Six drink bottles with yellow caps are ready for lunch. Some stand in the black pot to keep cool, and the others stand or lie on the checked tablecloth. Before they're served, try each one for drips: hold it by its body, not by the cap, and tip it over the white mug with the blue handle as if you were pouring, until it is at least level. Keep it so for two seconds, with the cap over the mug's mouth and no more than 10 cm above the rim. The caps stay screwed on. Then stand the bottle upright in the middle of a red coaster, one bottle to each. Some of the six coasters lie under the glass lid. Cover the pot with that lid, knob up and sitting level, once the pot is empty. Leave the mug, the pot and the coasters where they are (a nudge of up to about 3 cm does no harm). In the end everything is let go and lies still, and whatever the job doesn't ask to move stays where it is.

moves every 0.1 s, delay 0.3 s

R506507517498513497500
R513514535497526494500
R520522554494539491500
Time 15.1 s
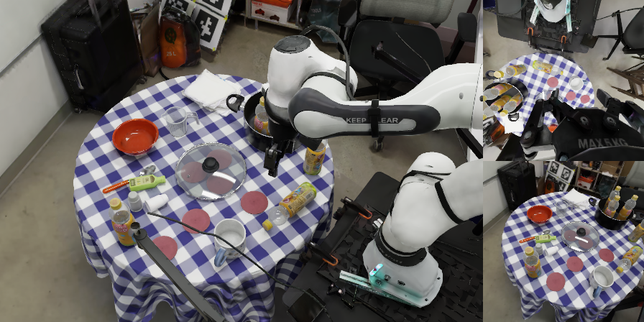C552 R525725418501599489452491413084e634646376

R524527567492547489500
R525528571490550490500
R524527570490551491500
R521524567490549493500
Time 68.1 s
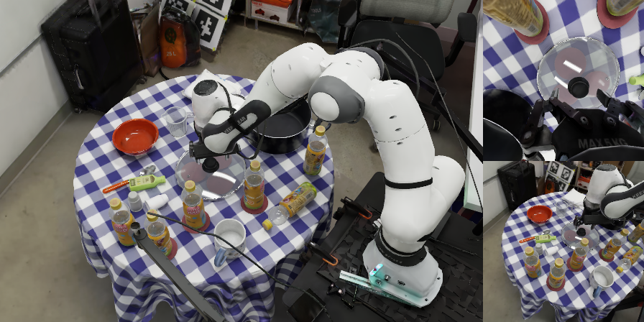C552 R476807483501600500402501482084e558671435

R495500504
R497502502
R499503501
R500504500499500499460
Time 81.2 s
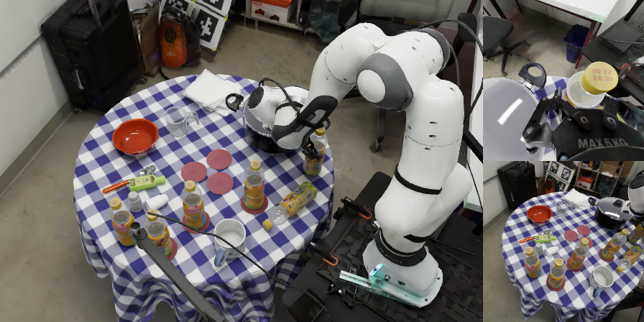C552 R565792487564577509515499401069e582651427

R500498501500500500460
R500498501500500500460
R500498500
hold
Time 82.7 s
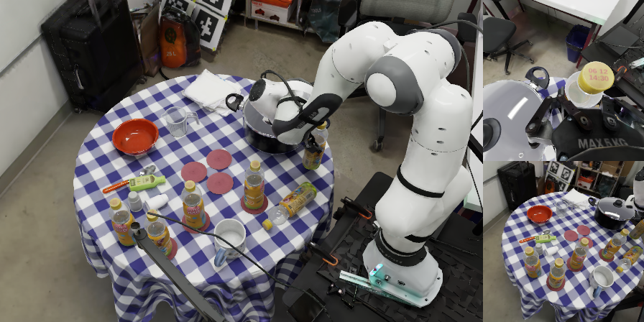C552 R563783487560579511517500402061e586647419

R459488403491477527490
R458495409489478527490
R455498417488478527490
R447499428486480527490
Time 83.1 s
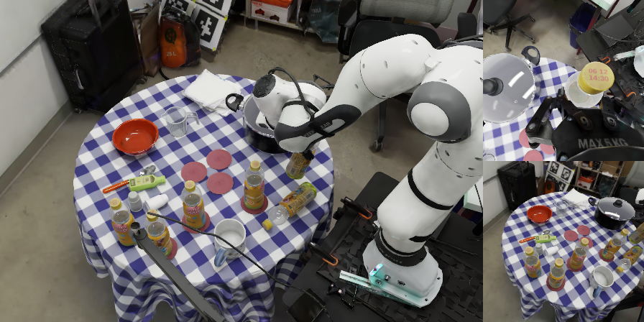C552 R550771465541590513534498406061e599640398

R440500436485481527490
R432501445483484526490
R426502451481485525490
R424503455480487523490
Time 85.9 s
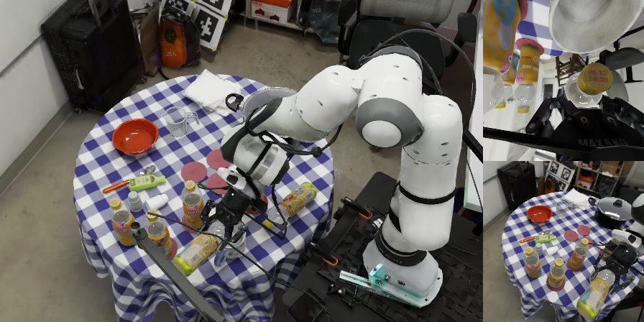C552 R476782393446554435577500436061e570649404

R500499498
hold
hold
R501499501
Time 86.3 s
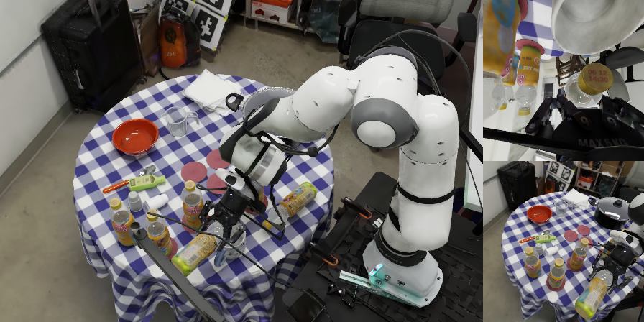C552 R475783393446553435577499436061e568650405

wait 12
R502500500
R502500499
R502500499
R502500499
hold
hold
hold
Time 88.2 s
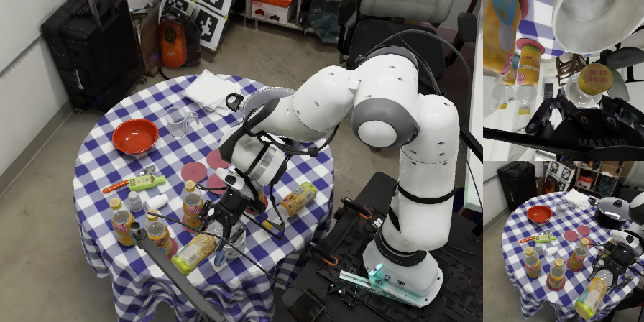C552 R475782393445553435576500436061e569650405

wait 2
R502491511508498494490
R503481523515496488490
R507471535521495483490
R506461541525495482490
R510462545525497483490
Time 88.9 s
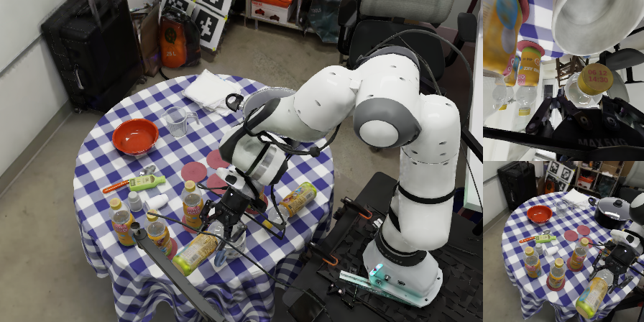C552 R477783395448557436577499436061e571649404

R515468546523498484490
R519478546521499485490
R524486547520500484490
R526491547520501484490
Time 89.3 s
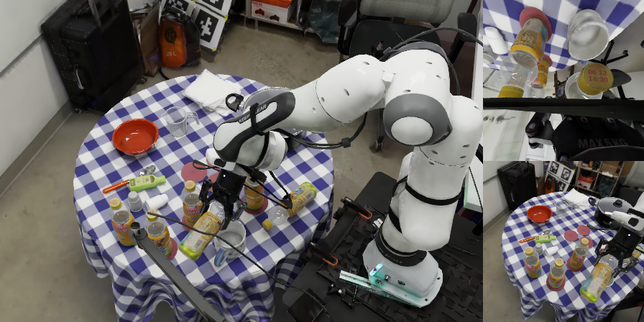C552 R480773407464579451580500441061e582644401

R527492547521501484490
R527492549522502483490
R527492550522502482490
R525493553523503481490
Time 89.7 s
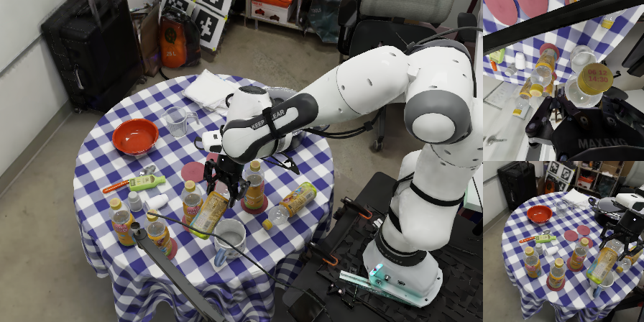C552 R485767421478593470581501441061e590641400

R522494555524504479490
R510496560525506477490
R499499563527508475490
R482509567527510473490
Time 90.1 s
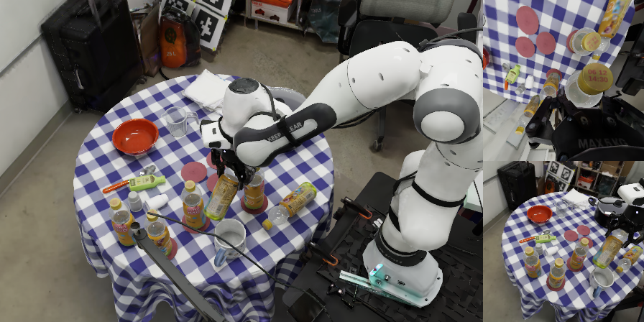C552 R493764435493600495580502440061e593641400

R469520570528512472490
R462536570527512471490
R459548569526512471490
R463560560522511474490
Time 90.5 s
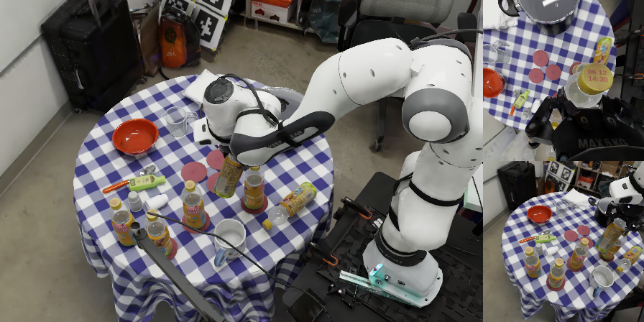C552 R496761451515597521576503435061e586643402

R468566552519509477490
R479565537513506484490
R487561523508503490490
R494542513505501494490
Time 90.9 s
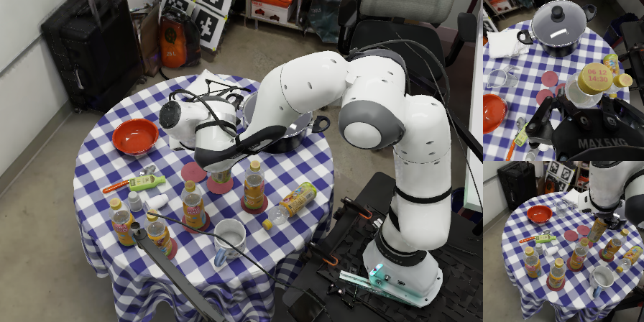C552 R488772467539584538569501428061e562655407

R498523508503500497490
R498509507503500498490
R498502507503499498490
R499502507503499498490
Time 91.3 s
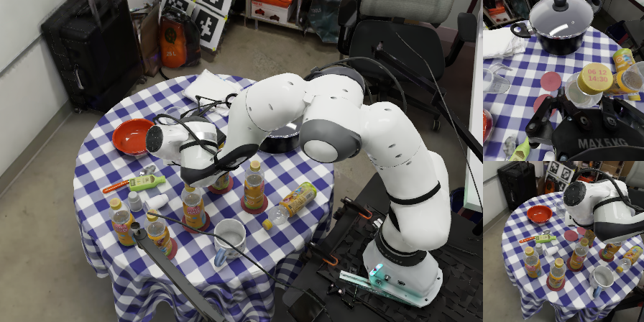C552 R485789471547578541567499425061e547668410

R500503507502499498490
R501503507502500498490
R501503508502500497490
R501503507502500497490
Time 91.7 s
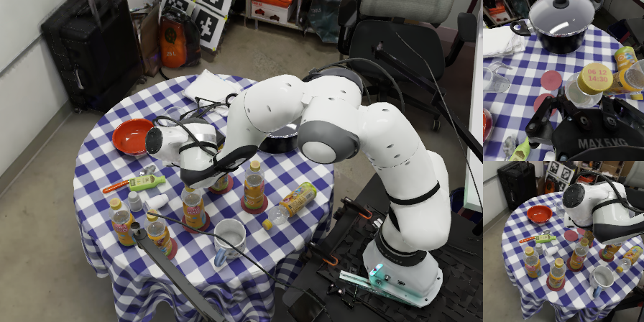C552 R484790471546578541567500425061e546669410

R501503506502500498490
R500503504
R500502502
hold
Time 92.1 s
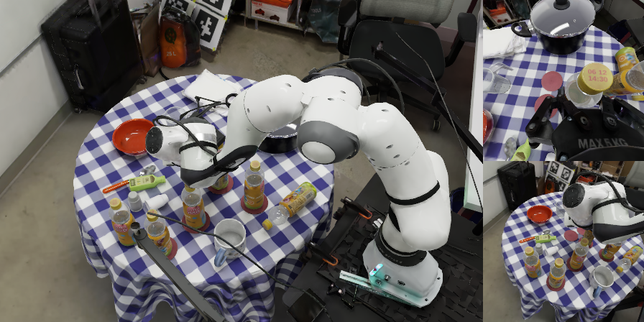C552 R484790472547578542567500425061e546669410

hold
hold
hold
hold
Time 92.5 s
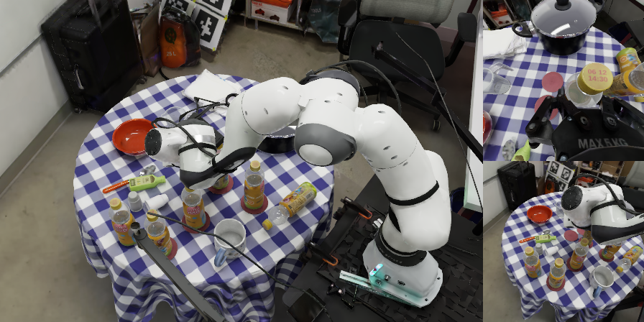C552 R484791473548577543567500426061e545670410

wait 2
R501500499500500500524
R501501499500500500524
R501501499500500500524
R501501499500500500518
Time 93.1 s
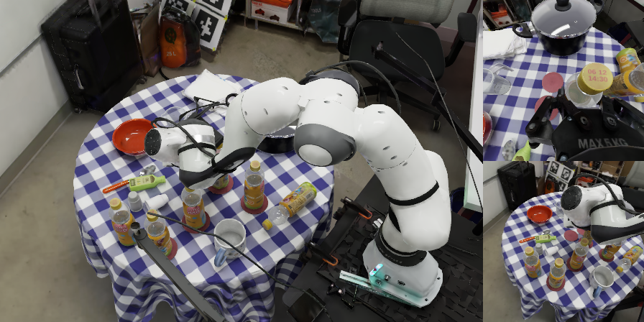C552 R484791473548577543567500425061e545670410

R491484489500500500509
R481467480
R474452467
R471444457500499501500
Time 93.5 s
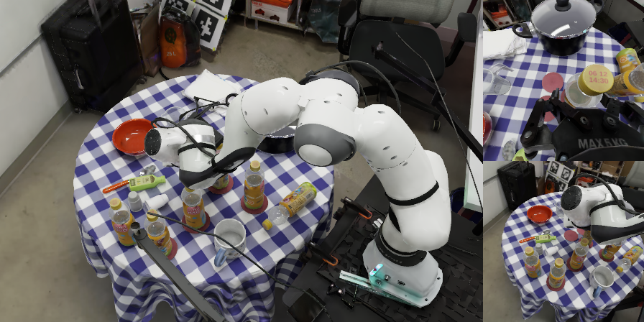C552 R484791473548577543567500425084e545670410

R488455449500499503500
R506470446501500504500
R535491442502501505500
R558507438504501505500
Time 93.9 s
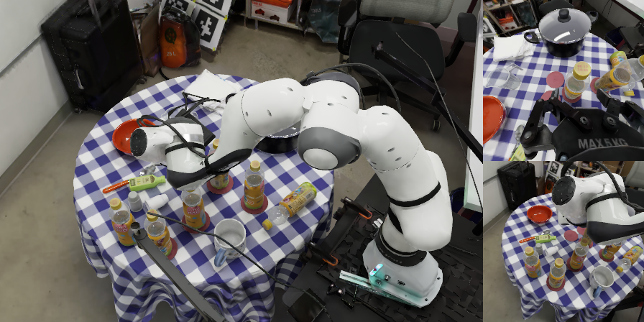C552 R477778466548575546568502426084e546668406

R577520437505500506500
R586527438506498508500
R590530442505498509500
R590531446504497510500
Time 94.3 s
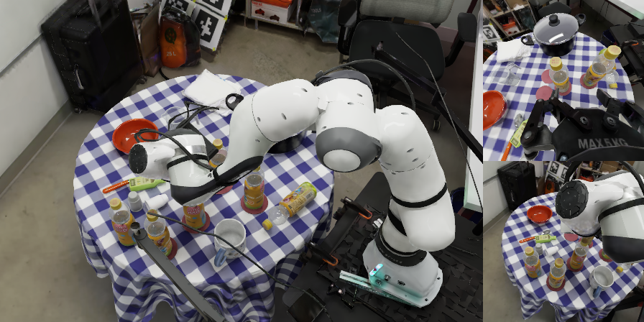C552 R482774450546574549566508426084e553661400

R586530453503498510500
R581528458503498510500
R567523468501498509500
R555518476500499508500
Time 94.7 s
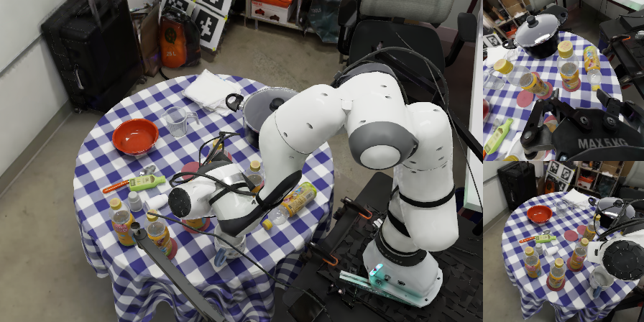C552 R504783434542572556566518427084e563652395

R535509485499499506500
R521504491498499505500
R510500494498499504500
R505499495498499503500
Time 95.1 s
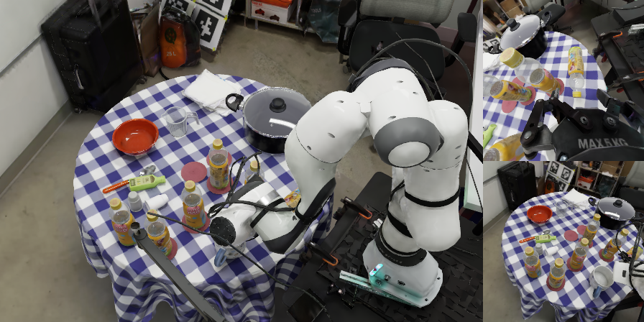C552 R523791425537572559566525429084e571648393

R504500495498499503500
R504501495498499502500
R504501496
R503500498
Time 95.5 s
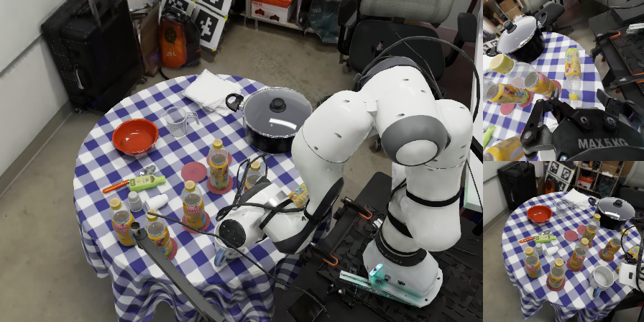C552 R526791424536572559565526429084e574646393

hold
hold
hold
hold
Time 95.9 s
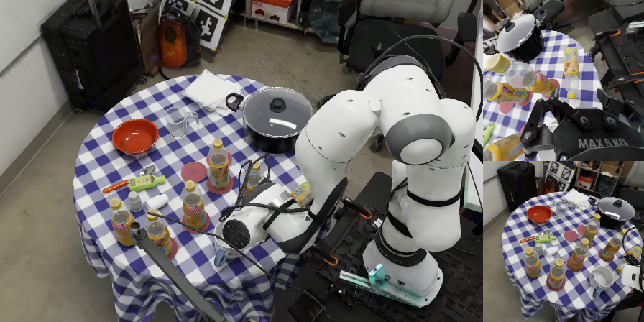C552 R527791423534573559566526429084e575646393

hold
hold
hold
hold
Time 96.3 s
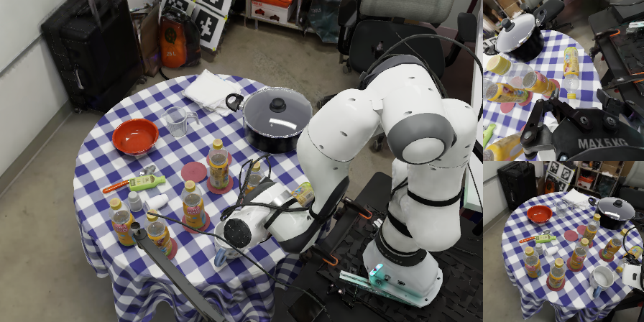C552 R527791423534574558565526429084e576645393

hold
R508519514
R516537528
R525555541
R531566549
R528560543
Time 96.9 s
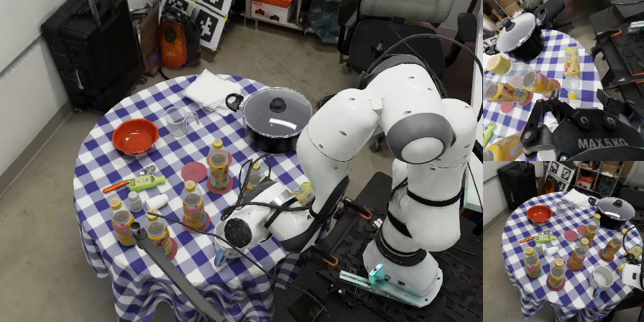C552 R527792425533574559566527430084e574646394

R522551535
R511533521
R501518512
R495508507
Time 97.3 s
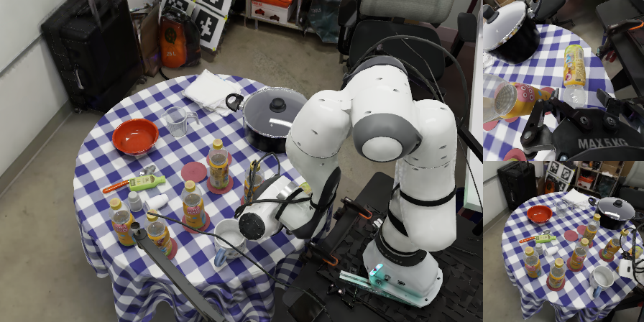C552 R536808437533574558566526430084e565651398

R493503506
R494502505
R496502505
R499502503
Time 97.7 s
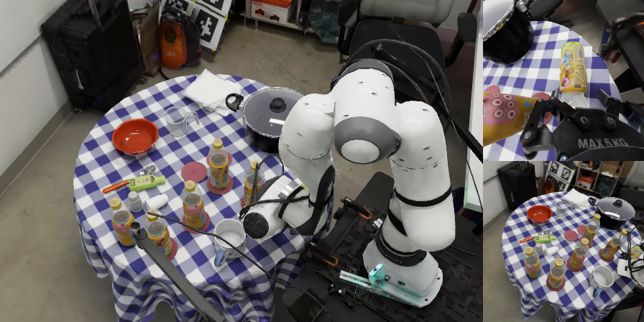C552 R538814440534574557566525429084e559655400

R500502501
R500501500500500500460
R500500499500500500460
R500499500499500500460
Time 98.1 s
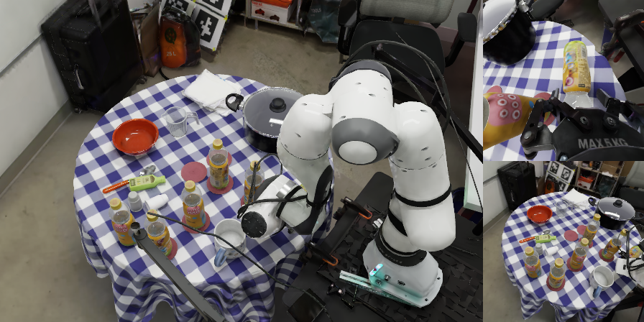C552 R537814441534574558565526429084e558656400

R500499500499500500460
R501499500499500500460
R501499499499500500460
R501499499499500500460
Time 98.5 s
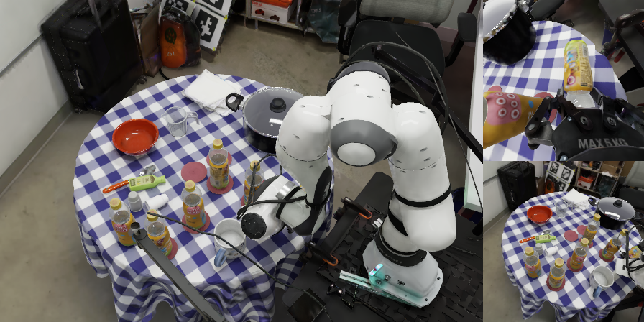C552 R537815441534574558565526429062e557656400

R501499499499500500460
hold
hold
hold
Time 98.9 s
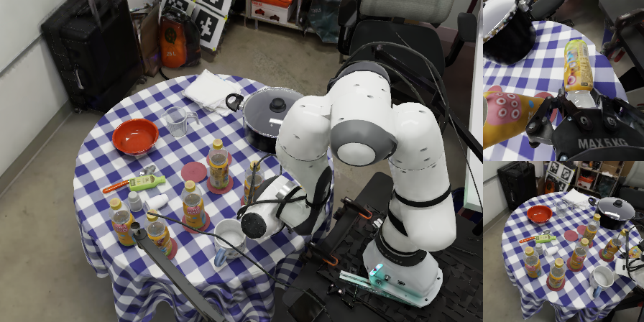C552 R537815441534574558565526429059e558656400

hold
R502499499
R502499499
hold
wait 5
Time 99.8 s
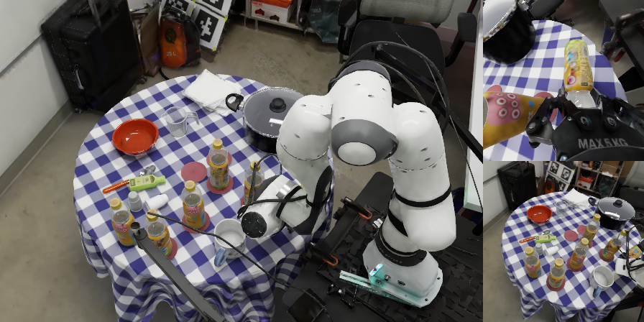C552 R537815441534574558566525429059e558656400

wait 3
R499479499
R499459497500502500490
R498440487500508500490
R498427478500513499490
R495435463498523499490
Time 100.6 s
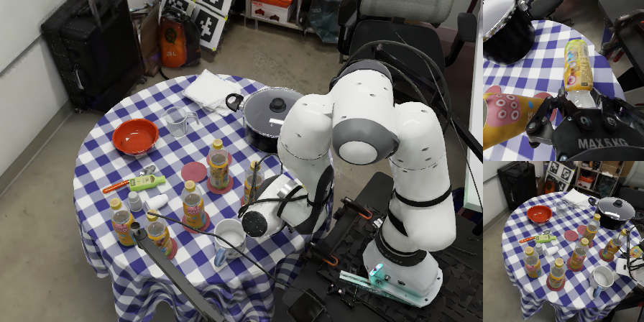C552 R537813441534575557565525428059e560655400

R493448452497531499490
R486463452496537499490
R478474457495541498490
R471482465495542498490
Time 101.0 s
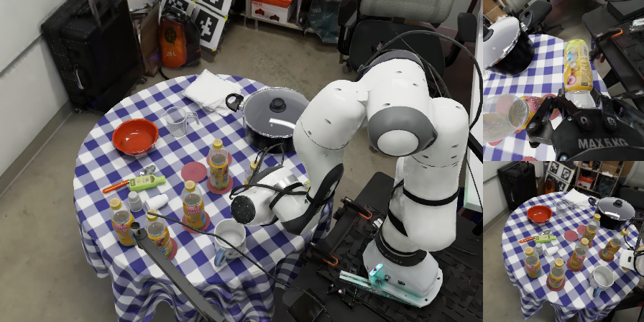C552 R536797434543576549552524418059e573647398

R467486472496543497490
R467492474497543496490
R468495474497543495490
R468498472497543495490
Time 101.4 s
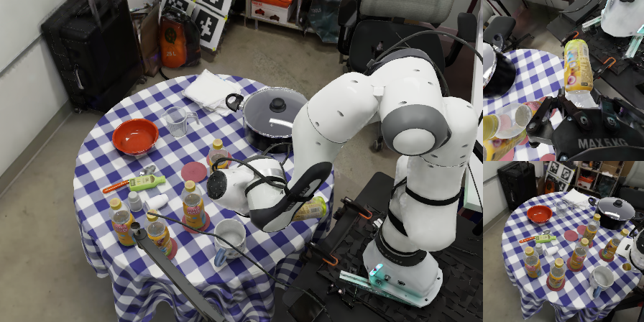C552 R531787422556580522514517403059e576646397

R468498471497543495490
R467498470496543494490
R467497470495543494490
R466497470494543494490
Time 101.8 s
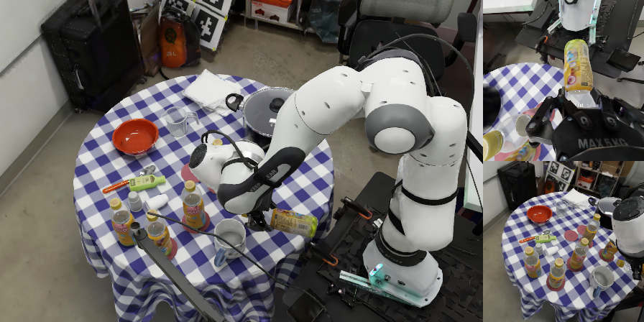C552 R523785414558581493472511405059e571648400

R465497470493542494490
R464497470493542494490
R464498469492542494490
R462499470492542495490
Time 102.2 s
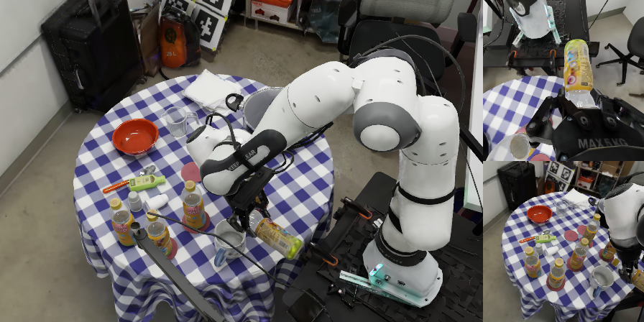C552 R514784406548580464434506425059e568650403

R460501471491542496490
R463503472491540497490
R466504472491539497490
R473504476493532497490
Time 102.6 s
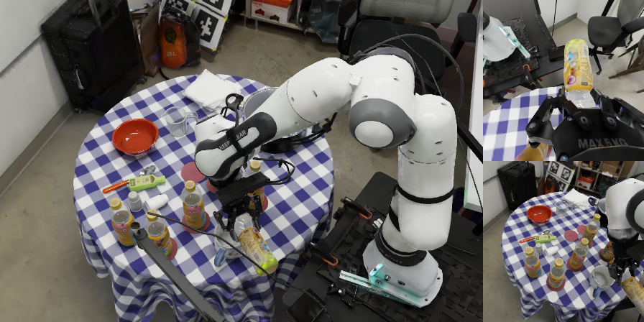C552 R503782398528575440409501458059e567650405

R479502478494526497490
R487500482496517497490
R493498485497510497490
R497497488498505497490
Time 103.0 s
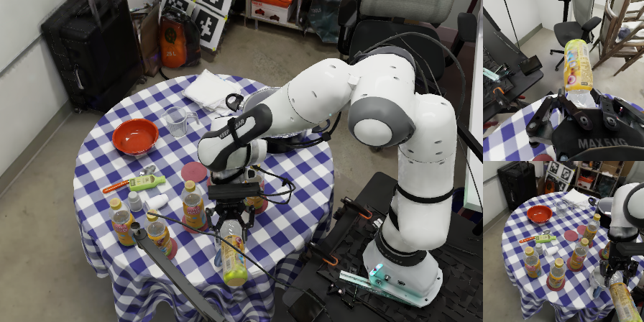C552 R493783393503570428400497494059e568650406

R498496489498503497490
R498497490498503497490
R498497490498503497490
R499498491498502497490
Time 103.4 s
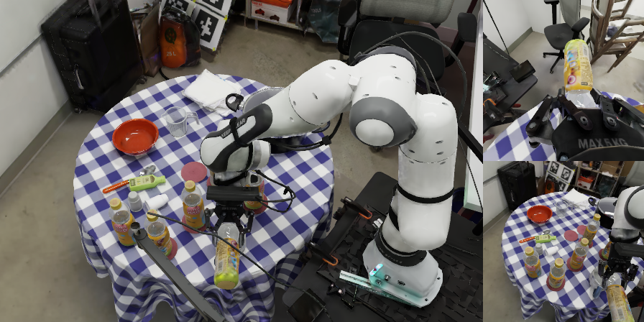C552 R491783392496568427400497503059e568650406

R500499494
R500499497
hold
hold
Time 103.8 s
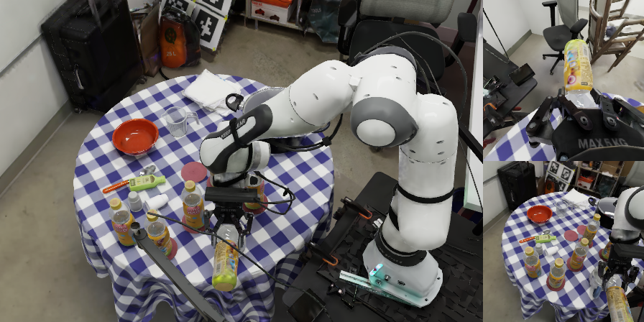C552 R491783390496568426400499505059e568650405

hold
hold
hold
hold
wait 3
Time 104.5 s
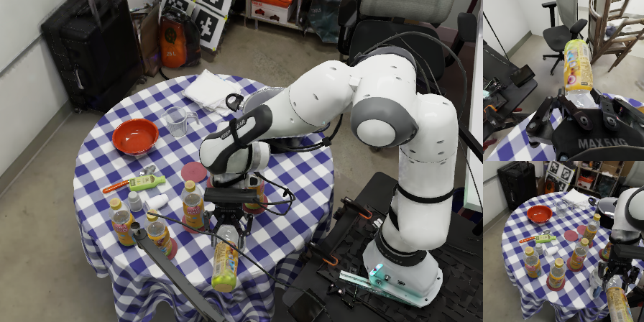C552 R491783389496567426400500506059e568650405

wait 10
R489486515509503499490
R478472529518506499490
R468456544529510497490
R463443550535512496490
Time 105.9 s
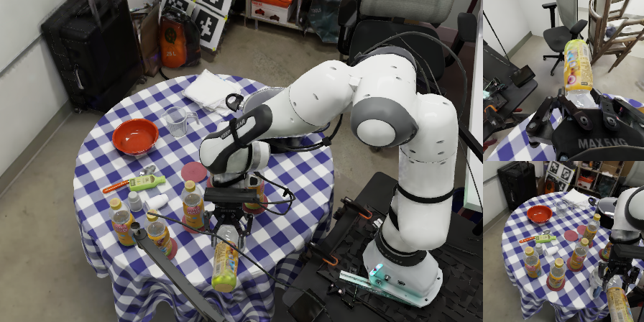C552 R490782389496567426400500506059e569650405

R462438552536514495490
R462439552534515495490
R462446556532516494490
R460453560530516494490
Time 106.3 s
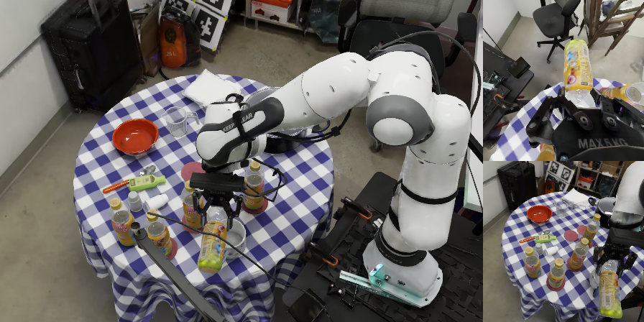C552 R482771403493583445401502514059e575646403

R457460564528517492490
R454464566526517491490
R451472569526517489490
R447481571527518487490
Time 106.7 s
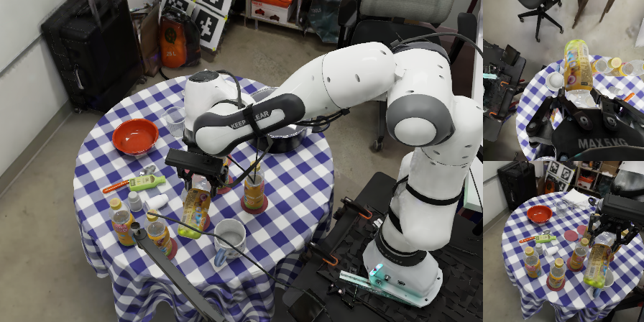C552 R472753420493597475405500530059e581644401

R450497570529517485490
R453511569530517483490
R465529567531515481490
R474541566532514479490
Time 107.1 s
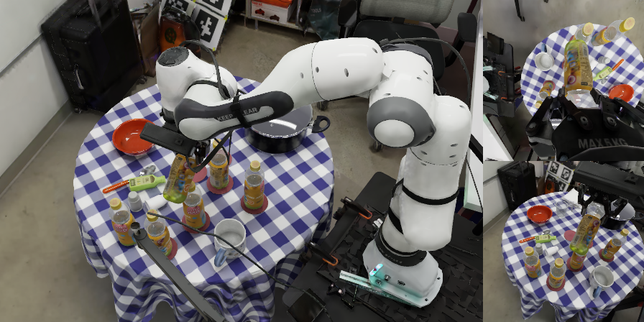C552 R463742441501600501412501547059e572648402

R484551564531512478490
R490555562531511478490
R494559558530509478490
R496561556529507478490
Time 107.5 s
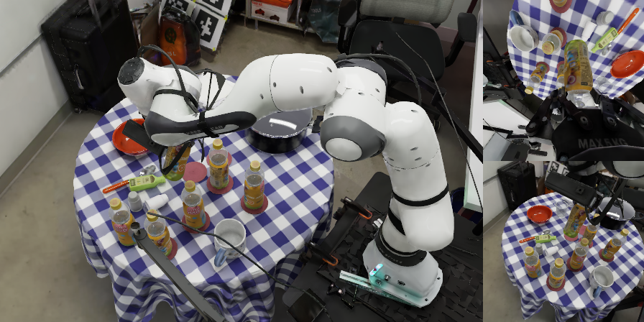C552 R459749461524594526421503562059e553661404

R496564547525505480490
R495567539522503483490
R489562522515500490490
R484556509509497496490
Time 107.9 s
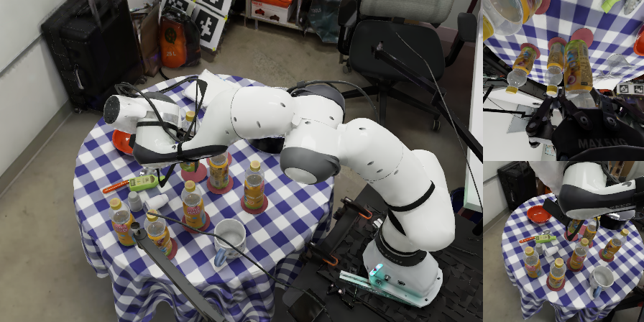C552 R464767479549576543430504572059e537682406

R482535500504496500490
R482516497501495502490
R482504497500496503490
R483504497500496504490
